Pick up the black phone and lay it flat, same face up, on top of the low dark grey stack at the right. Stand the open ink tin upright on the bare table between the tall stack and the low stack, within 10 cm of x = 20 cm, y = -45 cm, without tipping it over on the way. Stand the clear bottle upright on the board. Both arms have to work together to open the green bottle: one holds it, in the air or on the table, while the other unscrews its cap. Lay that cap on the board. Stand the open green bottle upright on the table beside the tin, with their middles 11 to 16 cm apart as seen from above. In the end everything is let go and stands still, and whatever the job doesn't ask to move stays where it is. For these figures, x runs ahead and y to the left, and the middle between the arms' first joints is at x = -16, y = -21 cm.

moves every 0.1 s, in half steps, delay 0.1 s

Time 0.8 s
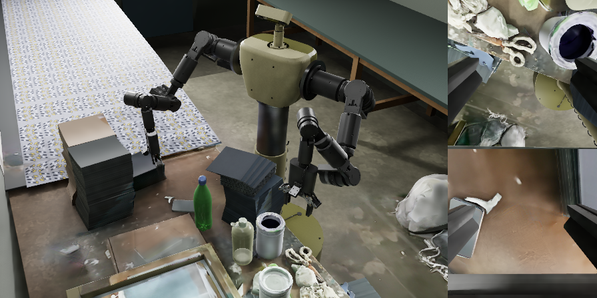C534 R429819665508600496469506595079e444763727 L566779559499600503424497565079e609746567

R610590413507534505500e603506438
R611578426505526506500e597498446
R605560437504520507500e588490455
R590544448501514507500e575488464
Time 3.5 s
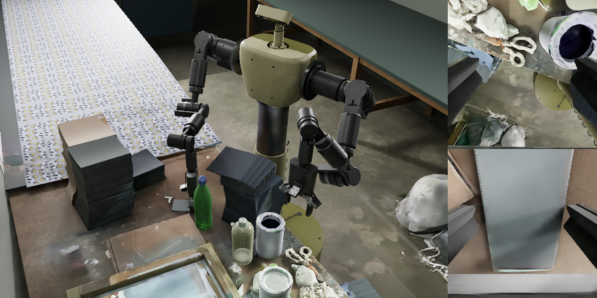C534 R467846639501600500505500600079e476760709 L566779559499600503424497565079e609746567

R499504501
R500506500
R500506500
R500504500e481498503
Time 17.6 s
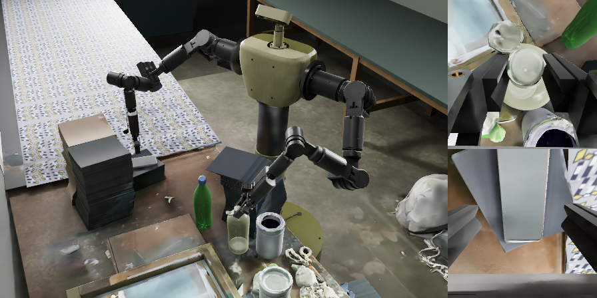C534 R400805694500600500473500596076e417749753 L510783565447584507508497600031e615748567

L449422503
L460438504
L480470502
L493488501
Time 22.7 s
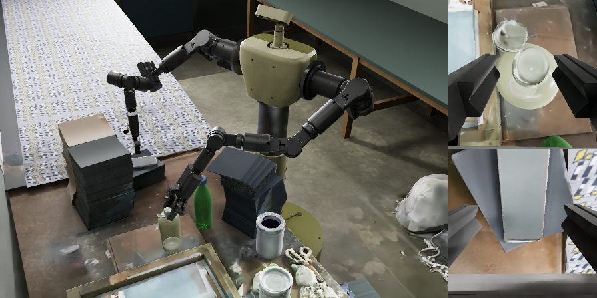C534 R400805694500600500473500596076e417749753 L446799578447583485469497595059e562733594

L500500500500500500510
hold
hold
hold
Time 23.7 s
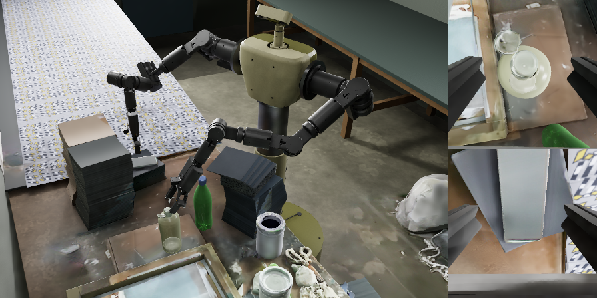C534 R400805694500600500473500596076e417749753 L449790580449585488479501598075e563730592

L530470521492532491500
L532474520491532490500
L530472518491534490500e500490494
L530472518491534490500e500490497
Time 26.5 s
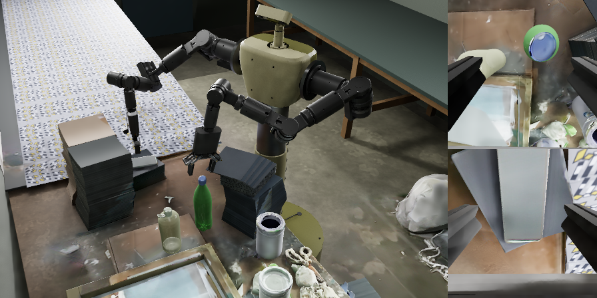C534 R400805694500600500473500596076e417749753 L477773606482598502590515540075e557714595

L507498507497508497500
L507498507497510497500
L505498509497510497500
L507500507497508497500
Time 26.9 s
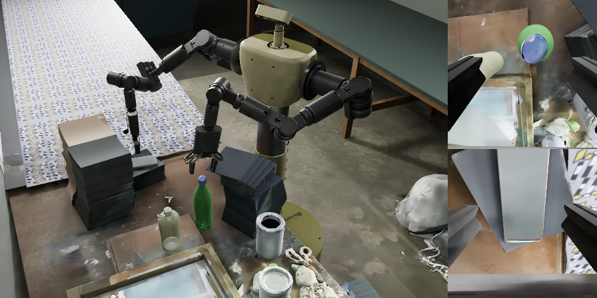C534 R400805694500600500473500596076e417749753 L479774608485599501593514533075e556714596

L504500507499508499500
L505500506499506499500
L504498504499506499500
L504500504499506499500e495506510
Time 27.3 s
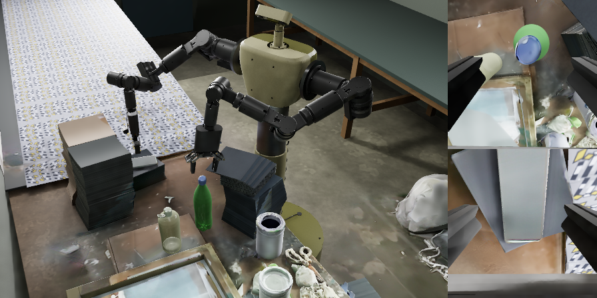C534 R400805694500600500473500596076e417749753 L480774609487599500595513528075e556714597

L504500504499504499500e494508511
L501498504
L501500504499504499500
L503500503
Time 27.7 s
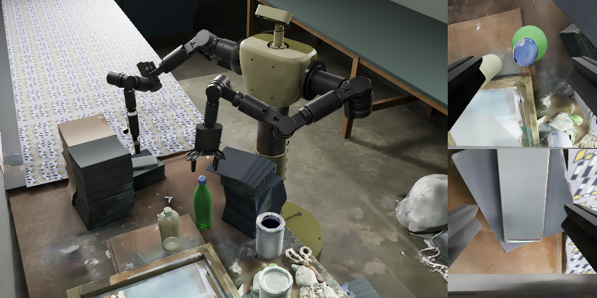C534 R400805694500600500473500596076e417749753 L481773610487599500596512525075e555714598

L503498503499504499500
L503500503499506499500
L504500504499506499500
L504500504
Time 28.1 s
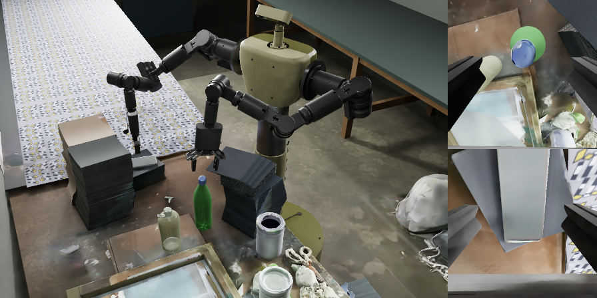C534 R400805694500600500473500596076e417749753 L481773610489599499597511521075e555714599

L503498503499504499500
L503500503499506499500
L503500506
hold
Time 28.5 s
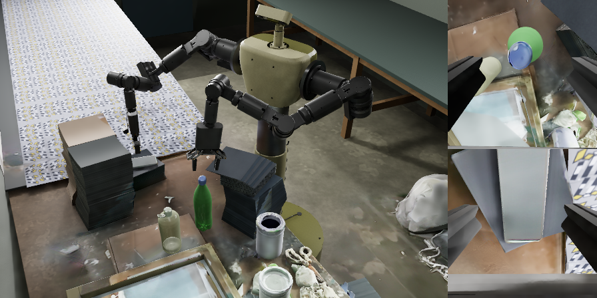C534 R400805694500600500473500596076e417749753 L482773611490599499598510518075e554714599

hold
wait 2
L500524503499502496500e499494501
L500568503499502490500e497484500
L500572497500500492500e499484499
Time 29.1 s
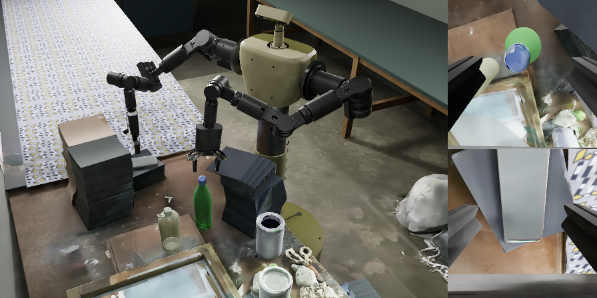C534 R400805694500600500473500596076e417749753 L482778612492600499598508516075e554713600

L500534497e499494499
L499506499
hold
hold
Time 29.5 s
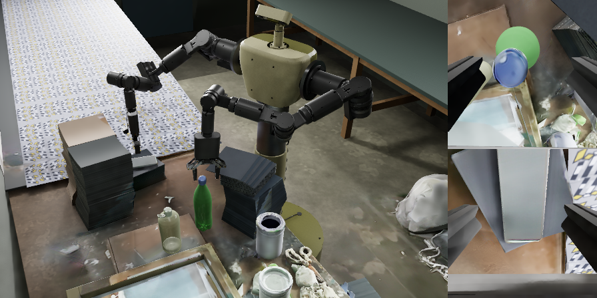C534 R400805694500600500473500596076e417749753 L483785611495600499598505517075e554711599

hold
L499498499500500500460
L496498498500500500460
L496500498500500500460
L499500501500500500460e498512507
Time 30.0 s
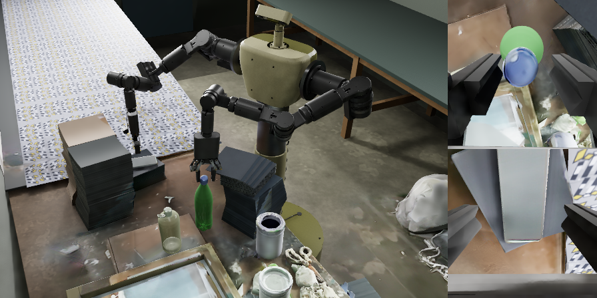C534 R400805694500600500473500596076e417749753 L482785611495600499598505517039e554711600

L500500500500500500468e498514507
L500500500500500500469
L500500500500500500469
hold
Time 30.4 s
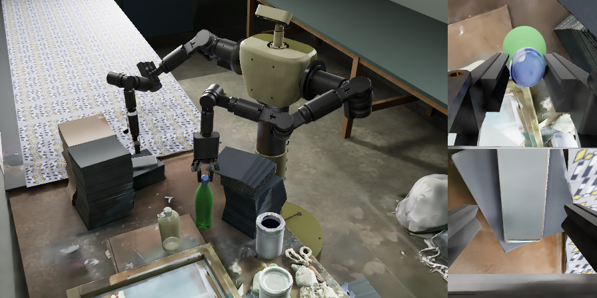C534 R400805694500600500473500596076e417749753 L482784611495600499598505517032e554712600

L500476497500508503490
L499456493498518507490
L498444486497526511490
L501438483495532513490e512512481
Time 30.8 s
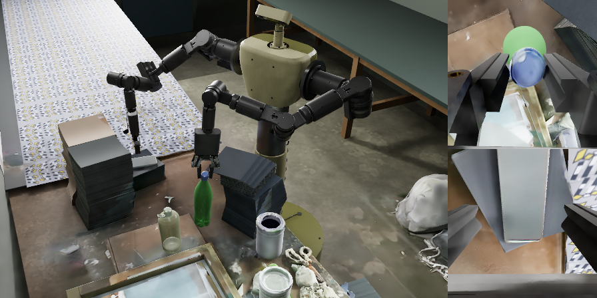C534 R400805694500600500473500596076e417749753 L482779611491600499599509507032e555711598

L501444480495534513490e514518482
L502450479495534513490
L504452478495534513490
L504454478495532513490
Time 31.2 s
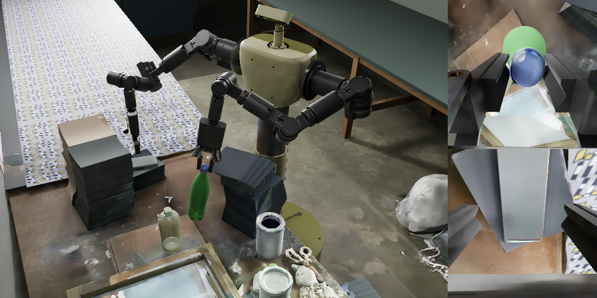C534 R400805694500600500473500596076e417749753 L482767607482598499596517480032e558713592

L502454479497532514490e518506475
L503452476497534514490e519506477
L502462482497526511490
L502468485497520508490
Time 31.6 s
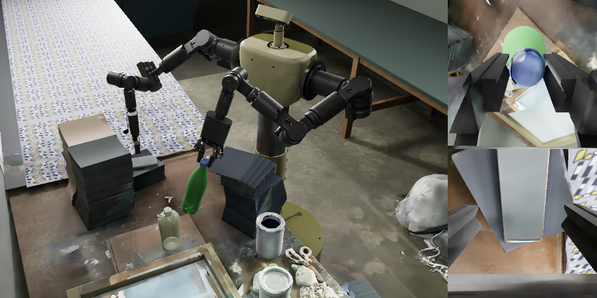C534 R400805694500600500473500596076e417749753 L482757602472596502586526456032e562712586

L502482493498512504490
L500496497
hold
hold
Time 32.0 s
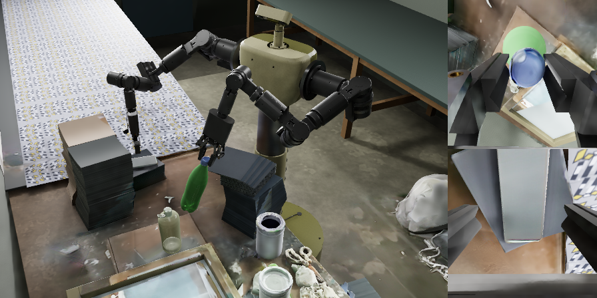C534 R400805694500600500473500596076e417750753 L483754601470595503582527450032e564712584

R500502494499498501500e500502500
R502506479494490503500e503506500
R508512458488478505500e507510499
R516518437481466506500e513516499
R524520419478458509500e516520499
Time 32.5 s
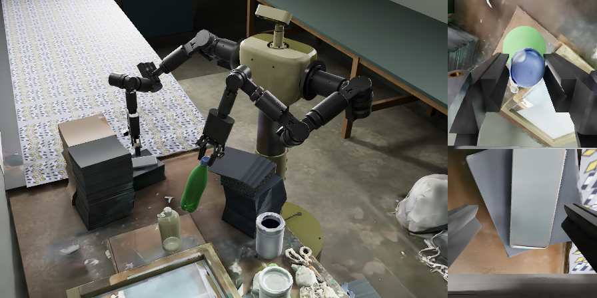C534 R400806688497600494462505593076e418751754 L483754601470595503582527450032e564712584

R534518404474452510500e519524497
R546512390470446514500e523528498
R561504382465442515500e525530501
R578494375461438519500e528532501
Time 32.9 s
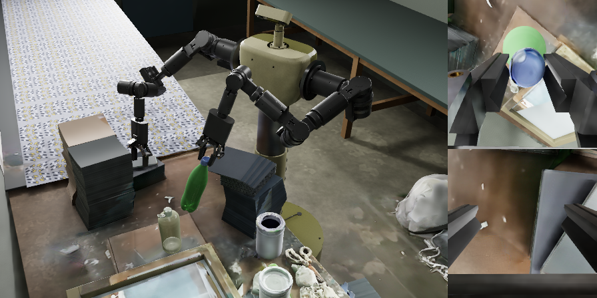C534 R408809666495596471429516568076e423756753 L483754601470595503582527450032e564712584

R588480374458438522500e530532503
R602466377455438522500e531532501
R611450385454442523500e532532503
R618438398454448523500e532530503
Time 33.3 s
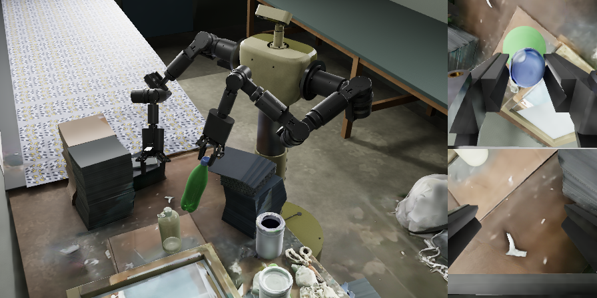C534 R428804639500581441404516521076e429763754 L483754601470595503582527450032e564712584

R622424408449452525500e534530504
R617414426451458523500e534528507
R613408443452462522500e532526506
R603406455454470521500e529522506
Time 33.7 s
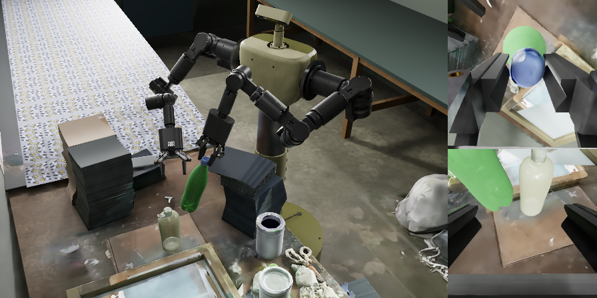C534 R453787620513555418402497483076e436769755 L483754601470595503582527450032e564712584

R589410467458478519500e527520505
R572420481465482515500e524516503
R554432488473488511500e520512504
R540450493480492508500e514510503
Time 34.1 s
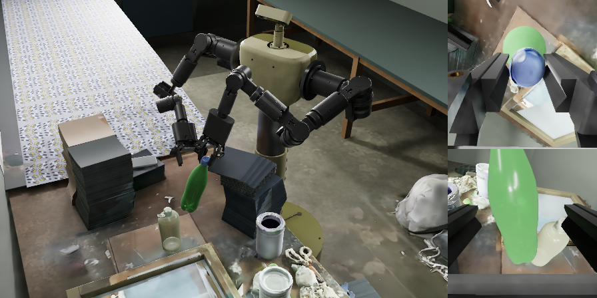C534 R471768614522532408407476470076e441773756 L483754601470595503582527450032e564712584

R523470498487496504500e508506503
R508490500e503502503
hold
hold
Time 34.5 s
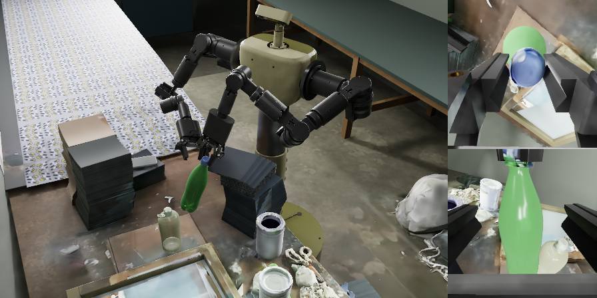C534 R475763613523525406409471470076e443774755 L483754601470595503582527450032e564712584

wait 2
R500504476e514504479
R509516427e557516435
R529526395e592520408
R538520417e580512424
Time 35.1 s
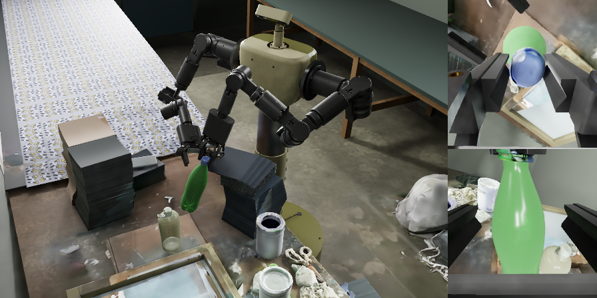C534 R477766603523525406409471469076e449776749 L483754601470595503582527450032e564712584

R520506466e534504469
R505500493
hold
hold
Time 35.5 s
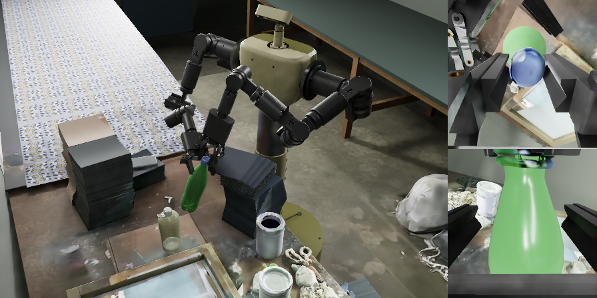C534 R482767596524524406409472469076e458777740 L483754601470595503582527450032e564712584

hold
R500500500500500500460
R500500500500500500460
R500500500500500500460
R500500500500500500460
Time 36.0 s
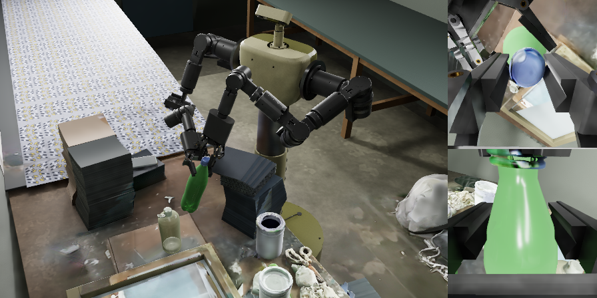C534 R481766596523524406409471470052e458777740 L483754601470595503582527450032e564712584

R500500500500500500460
R500500500500500500460
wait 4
L500498500514454498490
L500498500530410497490
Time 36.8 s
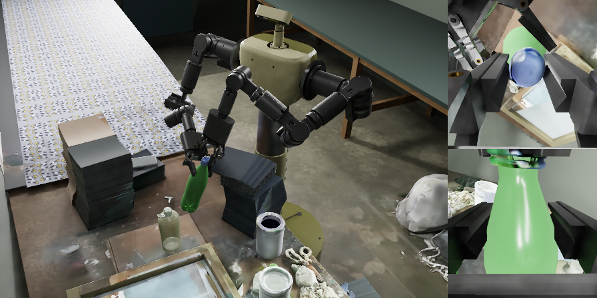C534 R481766596524524406409471470051e458777740 L483754601471596503586528457032e564712585

L500500500533402497490
L500502500531402496490
L500502500531402496490
L499500501531402499490
